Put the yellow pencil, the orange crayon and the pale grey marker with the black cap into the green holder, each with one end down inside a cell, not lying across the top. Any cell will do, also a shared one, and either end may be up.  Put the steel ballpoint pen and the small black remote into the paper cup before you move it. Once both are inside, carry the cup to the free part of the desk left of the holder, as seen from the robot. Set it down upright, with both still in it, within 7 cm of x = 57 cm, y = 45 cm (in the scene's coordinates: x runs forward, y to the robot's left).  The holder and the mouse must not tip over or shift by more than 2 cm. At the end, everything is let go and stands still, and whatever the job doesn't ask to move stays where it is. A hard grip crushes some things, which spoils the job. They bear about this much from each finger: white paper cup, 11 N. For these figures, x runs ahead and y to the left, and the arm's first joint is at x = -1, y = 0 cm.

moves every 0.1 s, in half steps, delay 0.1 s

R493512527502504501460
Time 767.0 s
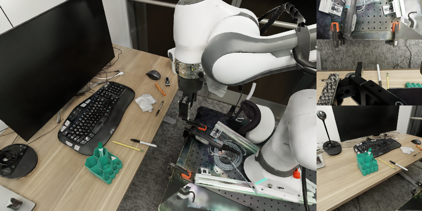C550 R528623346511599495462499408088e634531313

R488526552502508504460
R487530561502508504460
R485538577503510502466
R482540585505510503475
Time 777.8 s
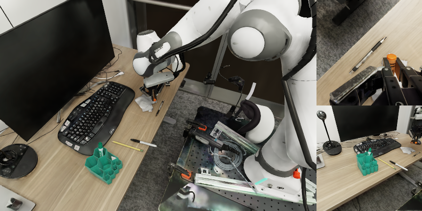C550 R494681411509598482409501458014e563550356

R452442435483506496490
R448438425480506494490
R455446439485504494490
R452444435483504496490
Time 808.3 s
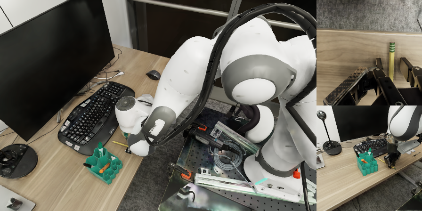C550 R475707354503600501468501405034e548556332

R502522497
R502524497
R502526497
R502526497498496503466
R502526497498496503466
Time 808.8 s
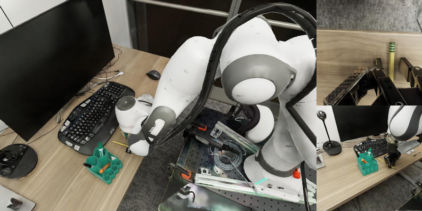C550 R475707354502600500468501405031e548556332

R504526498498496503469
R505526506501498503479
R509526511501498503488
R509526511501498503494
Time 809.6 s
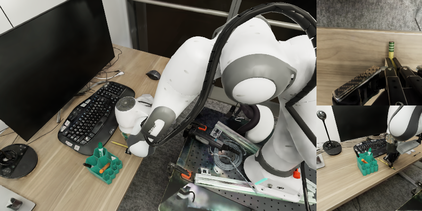C550 R474707352501600500468500405006e548556332

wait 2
R509482508499494497494
R516464519499486494494
R523444526496472488494
R528424529496462481494
R522404528496454478494
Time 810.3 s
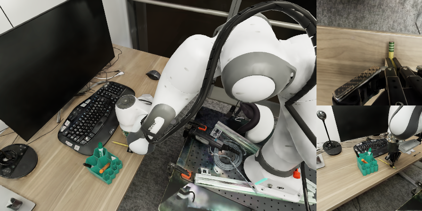C550 R477706356506600499477500403006e550555333

R517392521497452476494
R513386516498450474494
R512388514500448476494
R510390514501448474494
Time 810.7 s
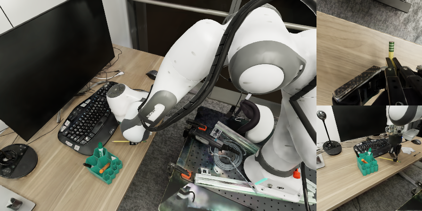C550 R479696359517599499497500400006e553552335

R510392514504448473494
R505392513505450475494
R504392512508450474494
R499392509510450475494
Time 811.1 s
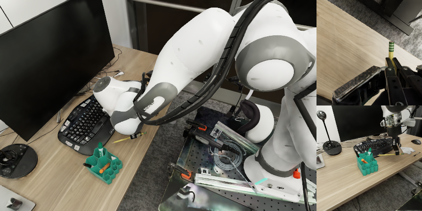C550 R480683362530595507525499403006e555550334

R495390507512448476494
R489390505514448476494
R488390504516450477494
R482390502518450478494
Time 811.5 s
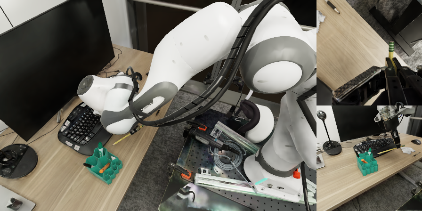C550 R479674362538591518546499411006e555549332

R477392498518450478494
R470394494519450479494
R465398490521450480494
R459404486523450482494
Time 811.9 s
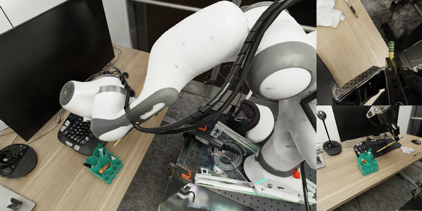C550 R475661361540584536569498427006e555549327

R453410484524452483494
R446418480526452484494
R440424478527452485494
R437432475529452486494
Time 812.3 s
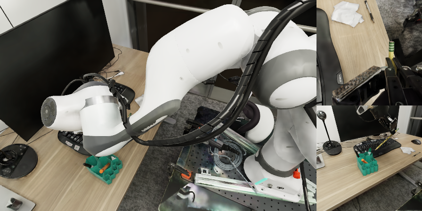C550 R468652357535577554585499447006e554550322

R436436473528452488494
R433440470528452491494
R434440469530454492494
R432440468531454494494
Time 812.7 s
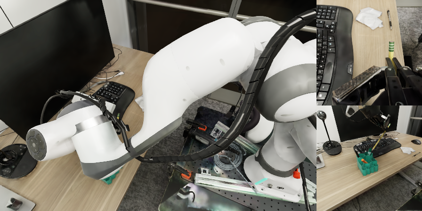C550 R459648353523567570595499469006e552552317

R431442466531454494494
R427444464531452497494
R426446463529452501494
R423452461529450503494
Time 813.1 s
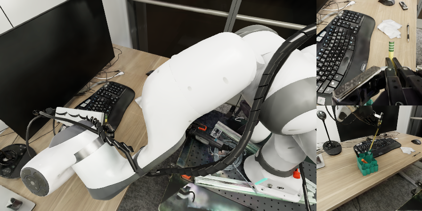C550 R451645348510557581599498490006e551553313

R424456462528450505494
R427464461528450505494
R430470461527452507494
R452472471520464506494
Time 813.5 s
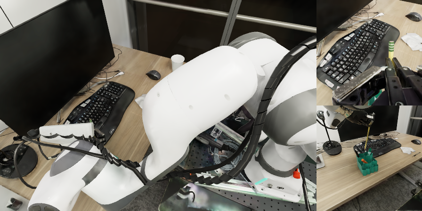C550 R438643341486545588599498517006e551555309

R458480476519468508494
R462484478518468510494
R462486478518470513494
R474484482512478514494
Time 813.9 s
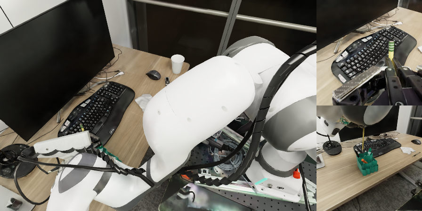C550 R433645338472538588594496532006e550556307

R483486486510482514494
R486486488507482515494
R487486491507482515494
R489486492507484515494
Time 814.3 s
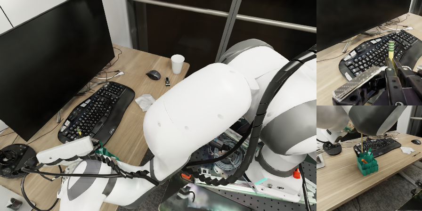C550 R431648337464534587592496540006e550557307

R491486492507484515494
R491486489507484515494
R491484489505484513494
R494480488504488512494
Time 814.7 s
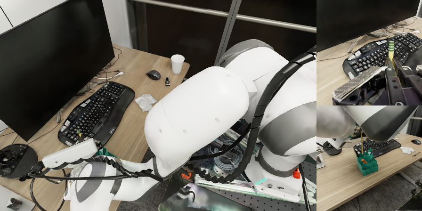C550 R430651337457530585589496546006e549557306

R494474491502492511494
R494468491502494511494
R492466490501496513494
R492466490499496512494
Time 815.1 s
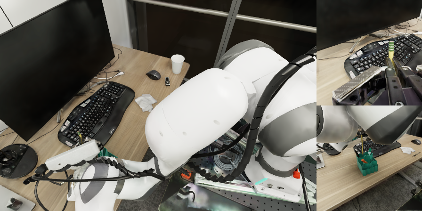C550 R430652337456529585588495547006e549557306

R494468491499496512494
R496470492499496509494
R499474494500498507494
R504482498
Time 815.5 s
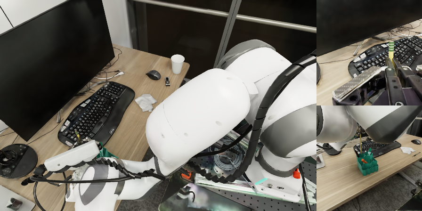C550 R428649336453527584587499549006e550556306

R506492502
R506498502
R503502502
hold
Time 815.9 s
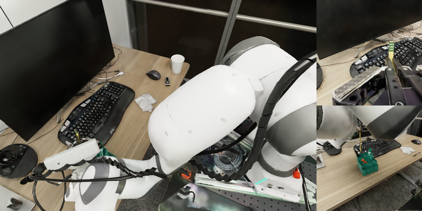C550 R429647336453527584587500549006e551555306

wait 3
R494520501
R492538502
R493558500
R494574498
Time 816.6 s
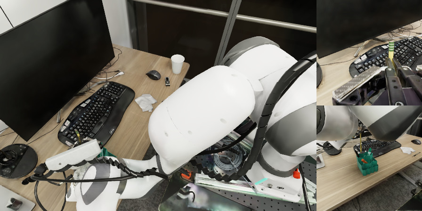C550 R430650336453527584587500549006e550556305

R493580495
R492582494
R488578489
R486576488
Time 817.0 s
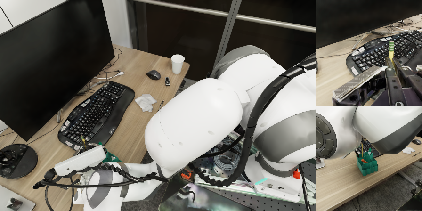C550 R431661336453527584587500549006e547561304

R485570487
R485564487
R482546490
R483528493
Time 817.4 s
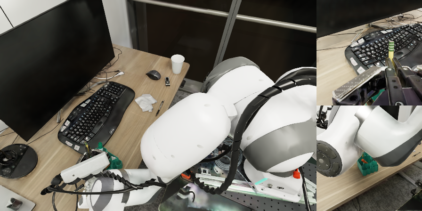C550 R432668335453527584587500549006e545565303

R486516495
R491508496
R492508497500500500518
R492508497500500500518
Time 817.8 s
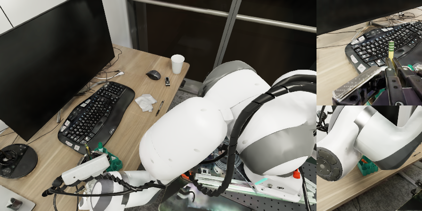C550 R432670334453527584587500549007e544566302

R492508497500500500516
R492508497500500500507
R492508497
R492508497
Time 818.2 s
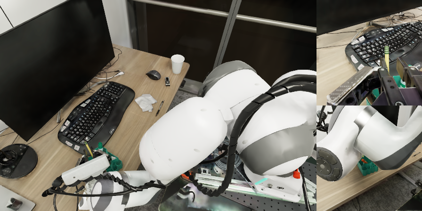C550 R432670334453527584587500549023e544566302

R492508497
R494508498
R496506499
R497504501
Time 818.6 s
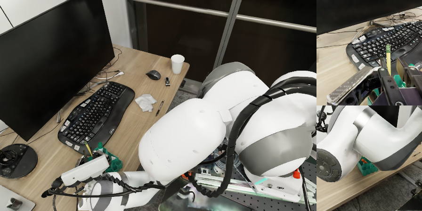C550 R431671334453527584587500549023e543567302

hold
R513474502
R527448504
R547438523495504497500
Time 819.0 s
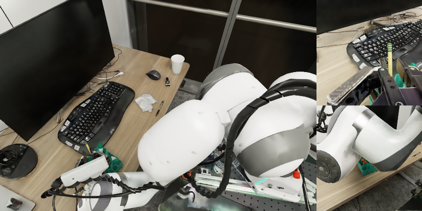C550 R430671334452527584587500549023e544566303

R567432544492506494500
R586436562488508489500
R577454551488506489500
R580468556486506488500
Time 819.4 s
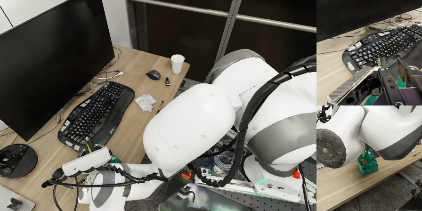C550 R435663340455530584588502547023e548559306

R585478559485508487500
R590484567483508486500
R577486554486506488500
R577488558485506487500
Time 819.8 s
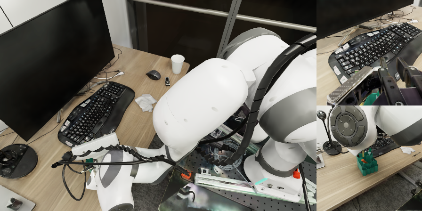C550 R443661349458536584590502544023e552552312

R579490562485506487500
R585492571483508486500
R573490556486506488500
R574492559485506490500
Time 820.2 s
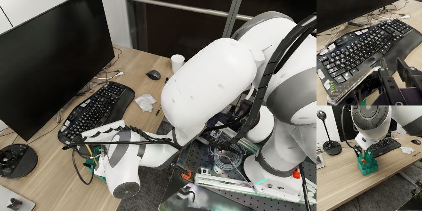C550 R450661359462542583591501541023e556548317

R575492560485506490500
R580496568484508489500
R568494552485506490500
R569494555485506490532
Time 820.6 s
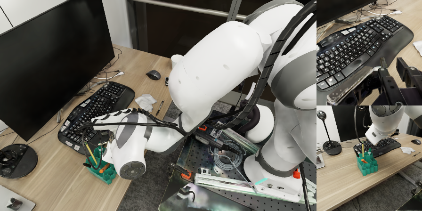C550 R456662369466548581593501538023e560544321

R570496556485506490532
R576498565482506490529
R565498550487504491520
R567498554484504491511
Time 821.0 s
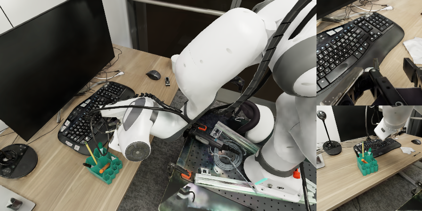C550 R462663377470553579594501535048e563542325

R567498554484504491500
R573500563484504491500
R562496548486504493500
R562498551486504493500
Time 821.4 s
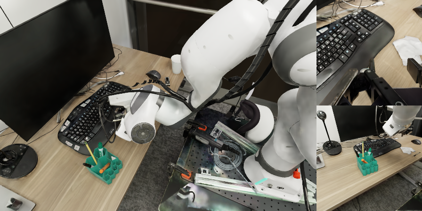C550 R470664389475559577595500531055e566540330

R563500553485504494500
R569502562483504493500
R558500546485504494500
R559500548485504494500
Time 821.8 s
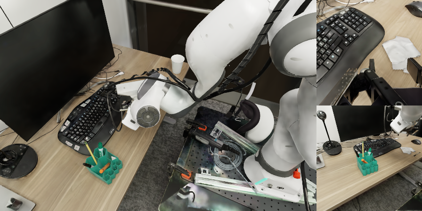C550 R476666399478564573596500528055e568540334

R561500549485504494500
R565504557483504493500
R556502542485504494500
R558504546483506496500
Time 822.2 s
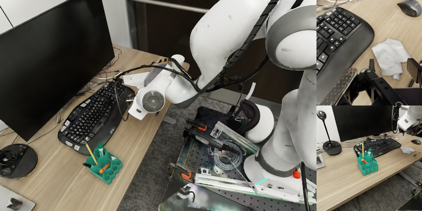C550 R481667407481568571596500527055e569539337

R557506547482506495500
R562508555482506495500
R551506543483504496500
R550510547483506496500
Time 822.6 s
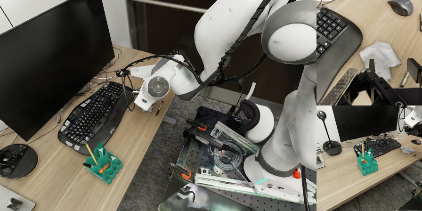C550 R488668417484573567597500524055e571539341

R549514549483506496500
R551518560481506496500
R538516546485504497500
R538518553485504497500
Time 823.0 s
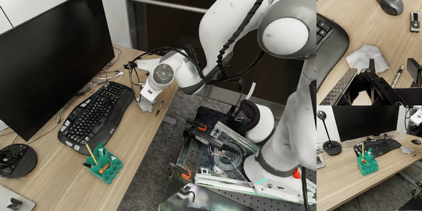C550 R497670427488578561598499520055e572540346

R536520557484504499500
R539524566482506497500
R529518552487504498500
R530522555486504500500
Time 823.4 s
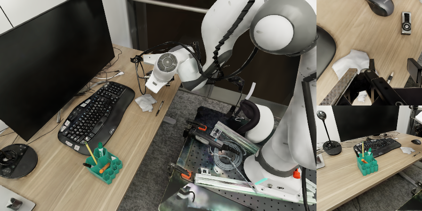C550 R503673436492582557599499516055e572542351

R530524555484504499500
R533528564481504499500
R525522552486502500500
R526528554487502501500
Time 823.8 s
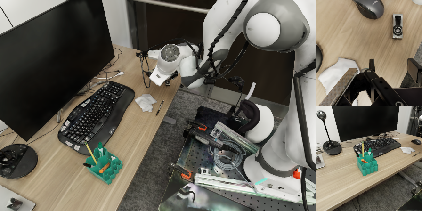C550 R509676445494586551599499513055e573544357

R526532557486502500500
R527536560486504500500
R521530551487502501500
R516534543488502499500
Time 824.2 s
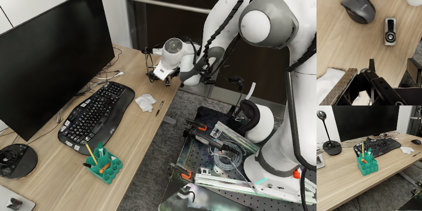C550 R513680453496589546599499511055e574547363

R509534533490502500500
R506534526490502500500
R504530522491502499500
R504526519491502499500
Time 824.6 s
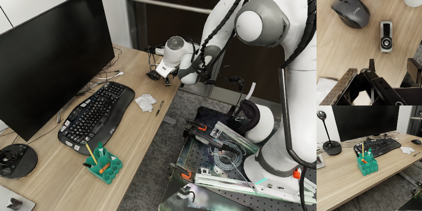C550 R516685459496591542600501509055e575551370

R504520515494502498500
R505516513494502498500
R506516512495502497500
R508514510493502495500
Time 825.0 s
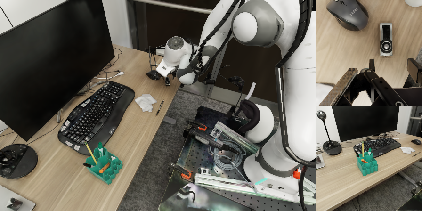C550 R516688462496591540600501508055e575554373

R508514510493500495500
R505510506494500498500
R503506502
R503502499
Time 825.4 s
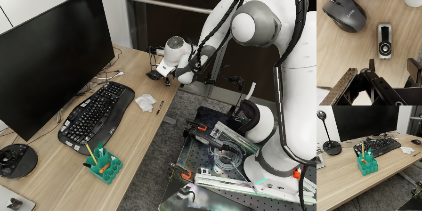C550 R517690463496592539600501507055e575555374

hold
R501500496
R502500497
R502500497
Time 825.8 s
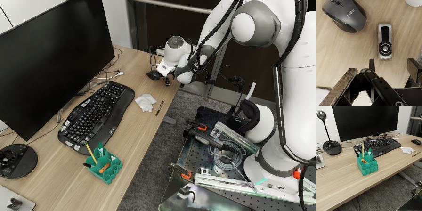C550 R517690463496592538600501507055e575556375

hold
hold
hold
hold
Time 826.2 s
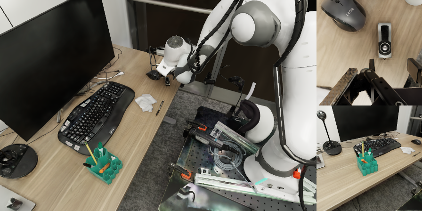C550 R517690463497593538600500507055e575557375

R498516513
R495536528501504498500
R491556538
R489572544
R491576538502504501500
R491572530
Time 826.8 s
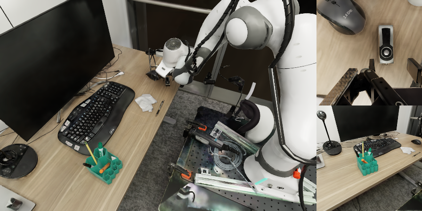C550 R516698467499593537600499506055e572562378

R491556523
R489542519504504505500
R491528513504504505500
R492518509504504505500
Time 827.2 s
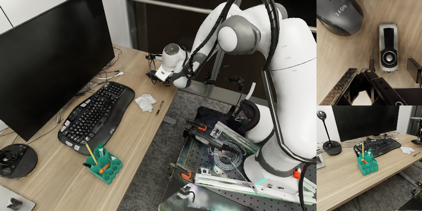C550 R516705468500593536600498506055e570567381

R495510504504504505500
R496506502504504505500
R496504502504504505460
R496504502504502505460
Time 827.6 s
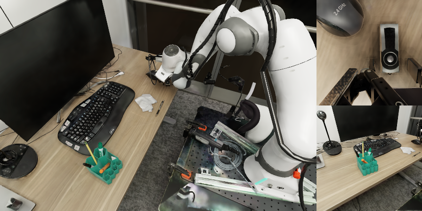C550 R516706468500593536600498506052e570568382

R494504501504502505460
R494504501504502505460
R497504501505502503467
R499504497503502502472
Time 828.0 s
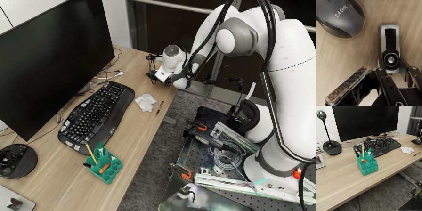C550 R516706469499593537600499505028e570569382

R501504496502500501472
R502504494500500500472
R503504495
R503504495
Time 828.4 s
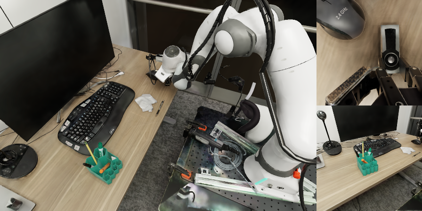C550 R516706469498592538600500504028e569569381

R503504495
R503504495
R503484495494506498490
R503462495491510499490
R503440495481524499490
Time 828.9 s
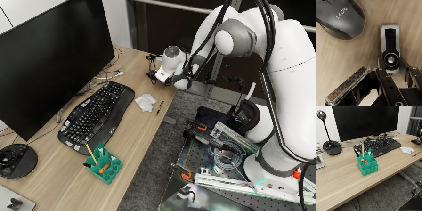C550 R516706469498592538600500504028e569568381

R503420499474534499490
R503400507470540501490
R502392511469540503490
R502394511468540507490
